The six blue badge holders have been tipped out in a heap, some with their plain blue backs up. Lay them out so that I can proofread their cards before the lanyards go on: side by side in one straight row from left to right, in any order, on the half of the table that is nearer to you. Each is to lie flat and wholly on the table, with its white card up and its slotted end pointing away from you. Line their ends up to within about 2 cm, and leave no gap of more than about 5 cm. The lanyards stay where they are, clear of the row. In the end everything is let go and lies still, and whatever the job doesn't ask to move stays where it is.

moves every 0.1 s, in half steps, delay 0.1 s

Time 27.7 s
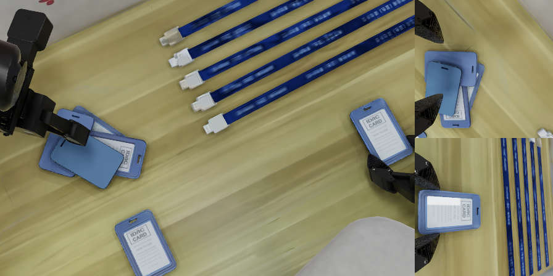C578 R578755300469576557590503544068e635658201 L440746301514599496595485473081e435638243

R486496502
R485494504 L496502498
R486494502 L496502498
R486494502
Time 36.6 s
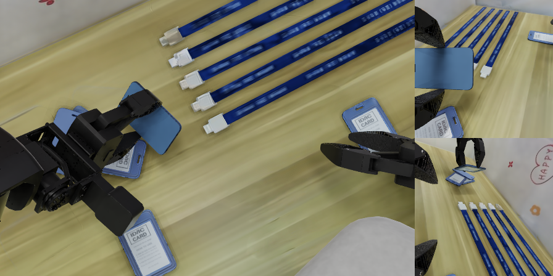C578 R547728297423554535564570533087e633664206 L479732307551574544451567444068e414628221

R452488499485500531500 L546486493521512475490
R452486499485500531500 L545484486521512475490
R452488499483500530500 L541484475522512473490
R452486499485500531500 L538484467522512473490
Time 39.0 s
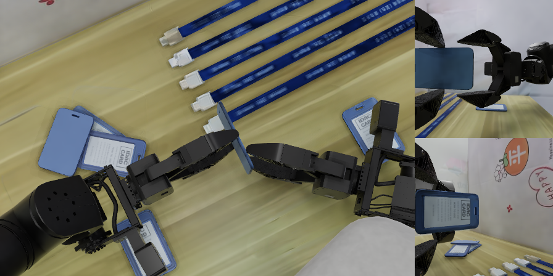C578 R511719290403501524500600500087e620680218 L514720296589500545500600500068e425654223

hold
hold
R500500500500498500468
R500500500500500500468
R500500500500500500474
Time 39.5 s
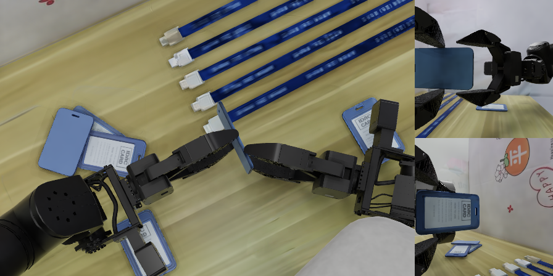C578 R511719290403501524501600500075e620680219 L514720296589500545500600500068e426654223

R501500498499500502489
R501500498499500502489
R500500500500500500488
R500498500
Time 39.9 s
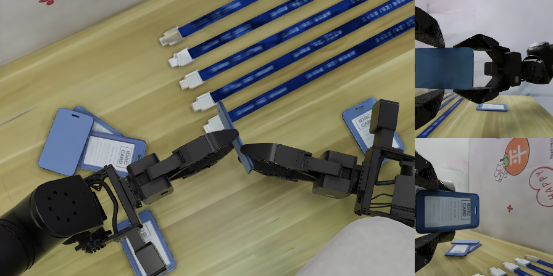C578 R511719291403501524501600500068e620680219 L514720296589500545500600500068e426654223

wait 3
L500500500500502500514
L500500500500502500514
L498500499500500500511
L496500498500500500505
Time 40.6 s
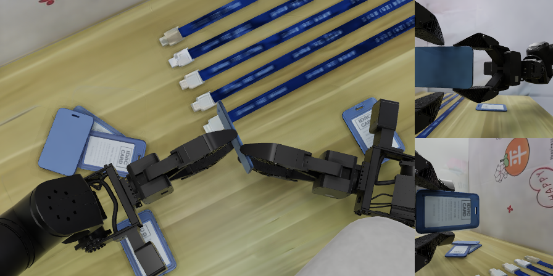C578 R511719290403500524500600500068e621680219 L514720296590500544500600500078e425653223

R522504509503500495490 L475502488499502506500
R542506518506500487490 L453502477498506513500
R551512518512500475490 L438506481499508524500
R550516511516500466490 L436508489500512533500
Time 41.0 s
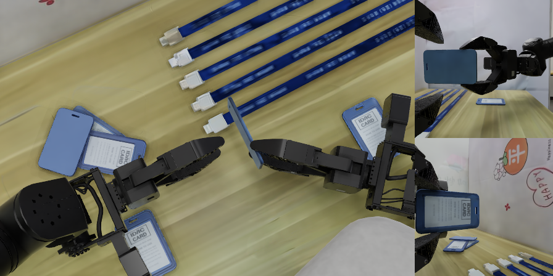C578 R516720293403506524507600503068e624678219 L508721293591507542493600499081e422650222

R548518506517500464490 L436508496499514535500
R547520503519500465490 L435510502499514535500
R547522500519500465490 L436512505499514535500
R546522498517500464490 L436514509498514537500
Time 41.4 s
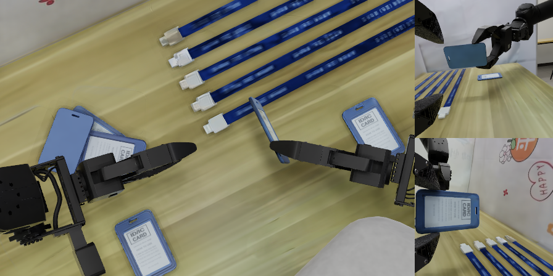C578 R526724294408527526532593516068e631671216 L495724292590530532468595500081e417639222

R545522495517500464490 L435516511498514537500
R545522495517500464490 L438516514499514535500e500470513
R545524495517500464490 L438518514499514535500e504474515
R545524495517500464490 L439514520501512536500
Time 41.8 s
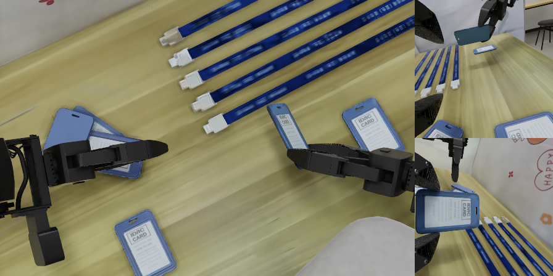C578 R535729293418547531556579527068e635665211 L482728292581554522444583503081e417631225

R544526492517500464490 L439512517501514536500
R541524493516500466490 L438516513499514535500
R539526492516500466490 L438518514498514537500
R537528491516500466490 L438518513498514537500
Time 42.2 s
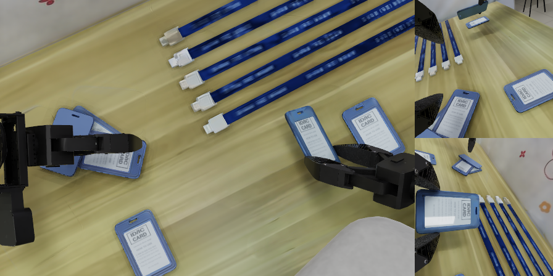C578 R545735293433563539574557536068e637660207 L469732295566573514425566509081e420626230

R533532491516500466490 L437516512499514535500
R530534492516500466490e488500479 L437518512499514535500
R524536492516500466490e483506481 L437518512498514537500
R521540493516500468490 L439518511498514537500
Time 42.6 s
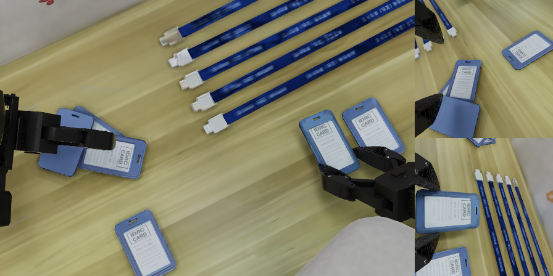C578 R553742292452573548586530542068e637659204 L456736297546588507412545517081e424621236

R510538494514500471490 L446520512498512532500
R506536496512500475490 L454518509498510528500
R500530496510500480490 L462516506498508523500
R499516497505500489490 L479508503498506513500
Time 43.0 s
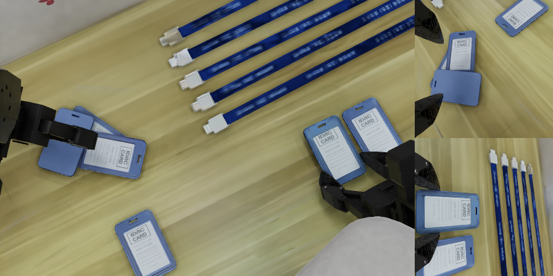C578 R556750291468576556590506543068e634661203 L446740299526597503406524524081e429620241

R496512500 L486510502499504511500
R501516503502500496490 L487516500499504511500
R501516503 L489516499497504510500
R499512502504500497490 L489516499498502508500
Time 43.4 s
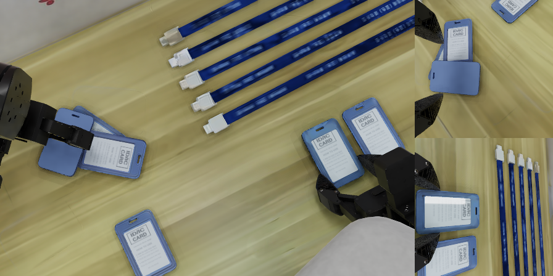C578 R556753291470577557590502544068e633663203 L443743300518598502405517527081e431621243

R501510503 L491512500499502506500e502514501
R500510500 L492512498499502506500
R501508503 L499508502500502504500
R498508504501500498490 L496508503500502504500
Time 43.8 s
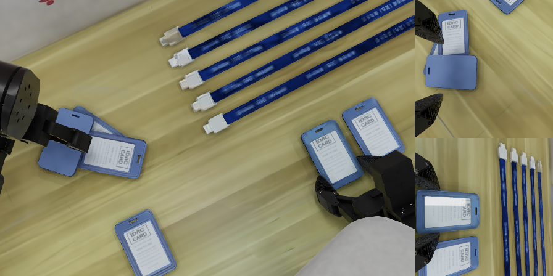C578 R556755291471576558590501544068e632664203 L441745300513599501405512529081e432623244

R499508502 L495508502499502506500
R499504502 L496506500
Re492504494 L498504499
Re492504494 L496502498
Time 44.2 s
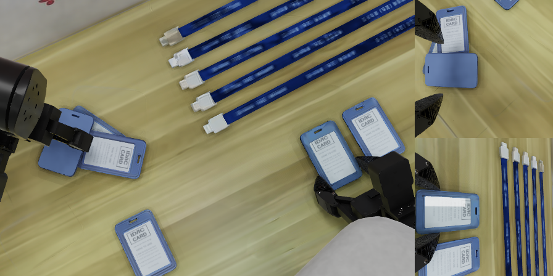C578 R556756291471576558590500544068e632664204 L441746300510599501405510530081e433623245

hold
hold
hold
hold
hold
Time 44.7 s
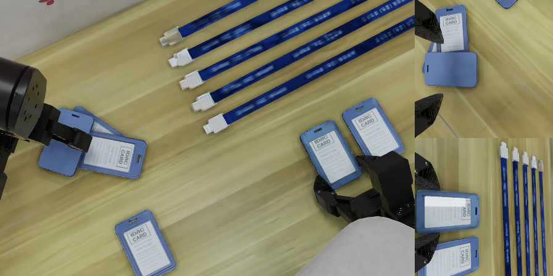C578 R556756291472576558590500544068e631665203 L440746300510599501405509530081e434623245

hold
hold
R500500500501500498520 L504524502499502497500
R500500500501500498520 L505548504497502496500
R498500499500500500517 L504552500
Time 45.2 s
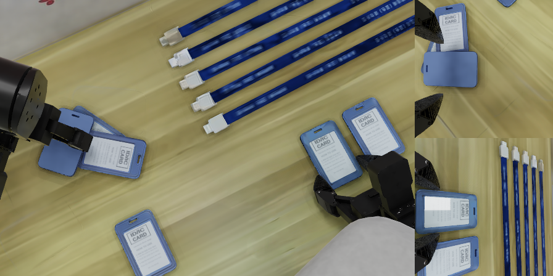C578 R556756291472576559590499544075e631665203 L440749301511599500405511531081e435626245

R500498500500500500508 L504542502
R500480500 L502522501
R500462500 L502510501
R502474501 L499502502500500500481
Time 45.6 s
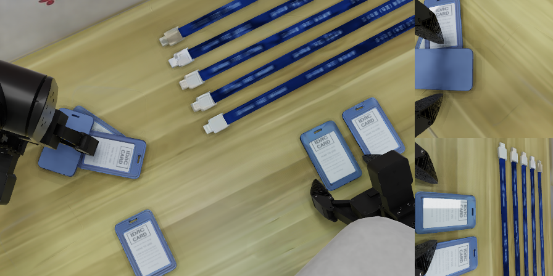C578 R556754291472576558590499544087e631664203 L441756300512599499406511531081e439632247

R503492499 L501502503500500500481
R504500497 L499500502500500500485e495508496
L496502503502500501493e494506495
L500502500502500501494
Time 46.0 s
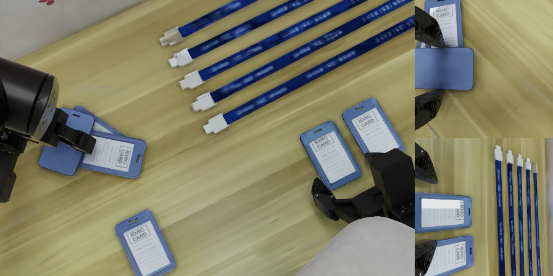C578 R556751291472576559590500544087e632663202 L441756301512599499406512531068e439632247

L498502499502500501494
R503470499 L498486499500500500488
R500440500 L496470500
R498432504 L494452504
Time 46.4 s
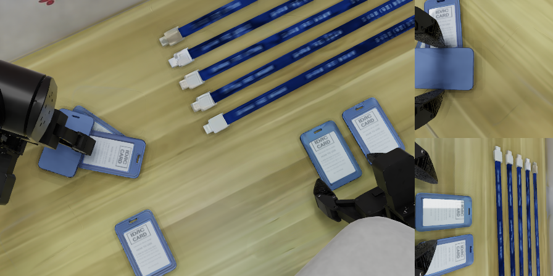C578 R556747291472577558590499544087e632662202 L441755300512599499406512531068e437631246

R501438503 L495442506
R501464503e497494488 L499460506
R501488503e494500490 L501484507
L501496503
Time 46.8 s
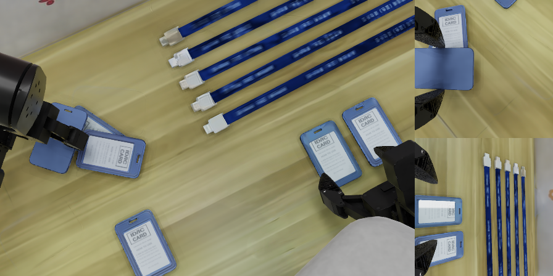C578 R556738291472576558590499544087e633660200 L440747301511599499406511531068e435625245

L503498504
L503498504
L501498503
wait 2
R486494502493500514500 L518480500502496487490
R470486503486500529500 L533464496502490477490
R473484509484502532500 L542462496503486470490
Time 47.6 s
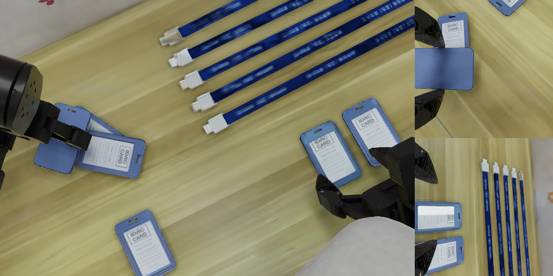C578 R553737291466576555589508544087e633660199 L443744300518598500406517529068e433624244

R474484512484502532500 L554470493503486466490
R474484512485502531500 L558476490502486463490
R472486511484500532500 L559478488502486463490
R472486511484500532500 L560480487502484463490
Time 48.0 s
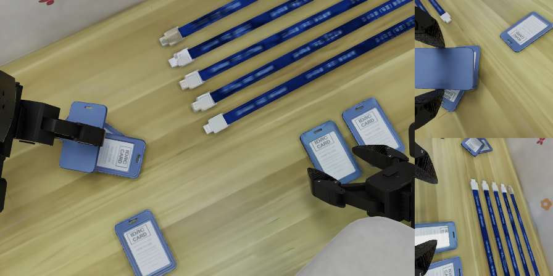C578 R546733291447571546584536541087e631661200 L454738299541591505410540520068e426623238

R474486512485502531500 L562480487502484463490
R471484510484502532500e501516525 L560482487502486463490
R471486510484500532500e504516529 L560482487500486462490
R472488511484500532500 L558482486500486462490
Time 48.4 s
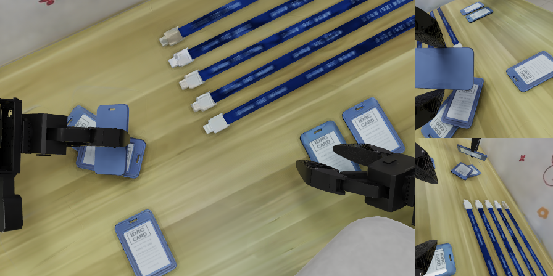C578 R539729292430561538572560535087e631665203 L467733297563576512423562511068e421627232

R471486510484500532500 L560482487502486463490
R469486509483500532500 L561484485501484465490
R467486509483500532500 L561482485502484463490
R468486507484500532500 L561480485500486462490
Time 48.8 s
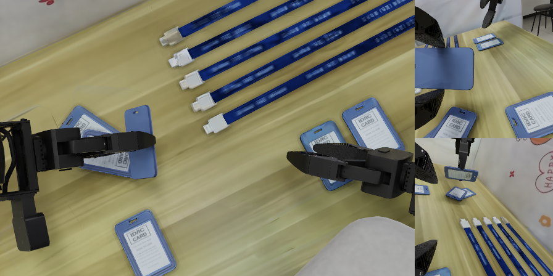C578 R533726293417546531554580526087e629669208 L479728295580557521441581505068e418633225

R467486504484500534500 L561482483500486462490
R465488503484500534500 L562482487502486463490e499552466
R463488502484500534500 L561486485499486464490e502554468
R462488500482500533500 L563484493500484462490
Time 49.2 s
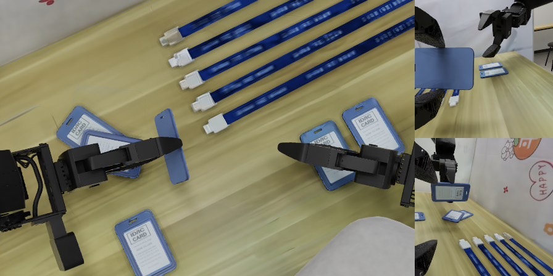C578 R527723294409530527535592518087e626673211 L490724293588537529461592501068e417641220

R463490498482500533500e485522531 L564484495502486463490
R466492497484498532500e486520529 L560490496501488465490
R472498493488498525500 L553492501500490471490
R477496498489500519500 L541498502500490478490
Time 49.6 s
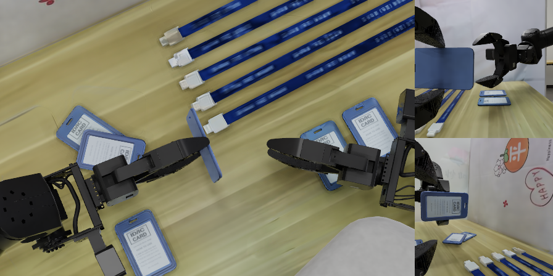C578 R519720293403508524509599505087e622678216 L503720293591510540490599500068e420651217

R476496495492500512500 L532498507500494487490
R477498493497500505500 L526504506
R479498492e503500508 L520500510501500498490
R485498495499498502500e508498511 L515502505
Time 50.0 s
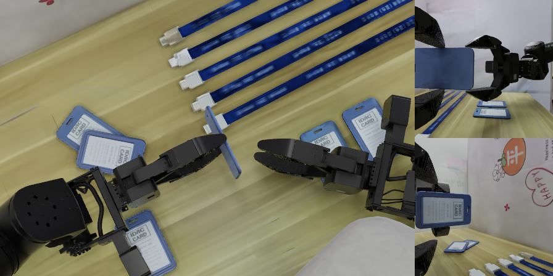C578 R515720292403502525502600501087e619680217 L510719295590502543498600500068e423656217

R486500491 L512502503501498498490
R488498497 L511502505
R488500497499500502500 L513502502
R488498497 L512500503499500497490
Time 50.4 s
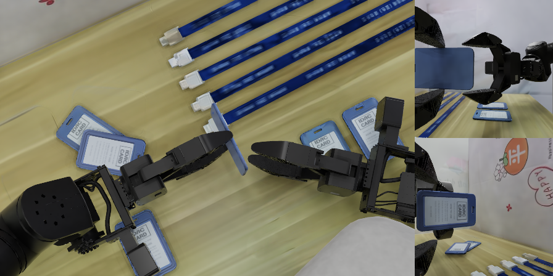C578 R513720291403501524501600500087e620680218 L512720296590501544499600500068e425657218

R489498495e507498508 L512500503
R492498498e512496512 L508502502
R495500496 L504502500
hold
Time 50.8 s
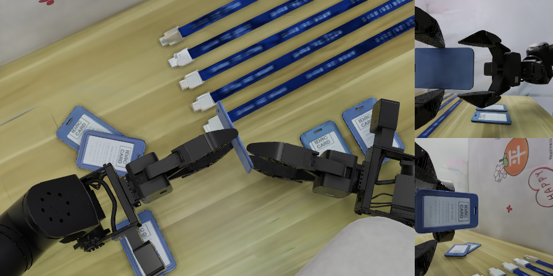C578 R511719291403501524501600500087e621680219 L514719297590500544500600500068e425658219

hold
hold
R498500499499500502468
R500500500499500502468
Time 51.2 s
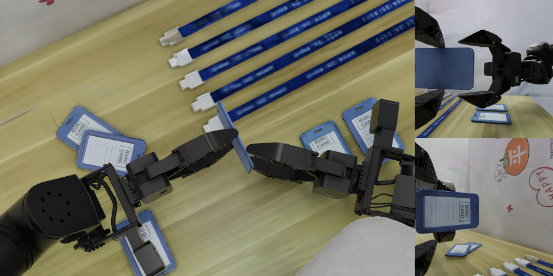C578 R511719291403501524501600500087e621680219 L514719297590500544500600500068e426658219

R500500500500500500474
R500500500500500500488
R500500500500500500488
R500500500500500500488
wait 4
L500500500500500500515
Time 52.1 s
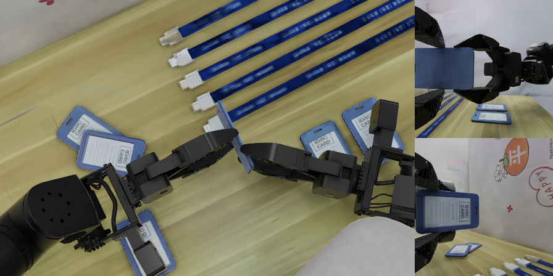C578 R511719291403500524500600500068e621680219 L514720297590500544500600500068e426658219

L498500499500500500515
L498500499500500500511
L498500499500500500505
R521502508503500493490 L477500489494498504500
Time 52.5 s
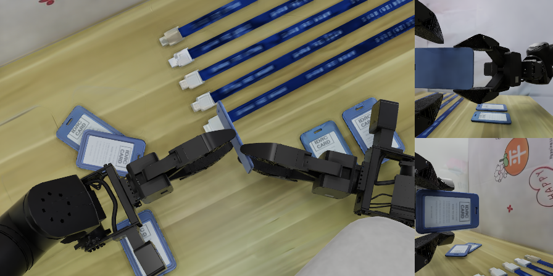C578 R511719291403500524500600500068e621679219 L514720297590500544500600500081e425657218

R539504516506500487490 L452502479488496507500
R545510513511500477490 L442506492479492512500
R539518501516500468490 L445510504472488517500
R535520492519500465490 L455510520469488518500
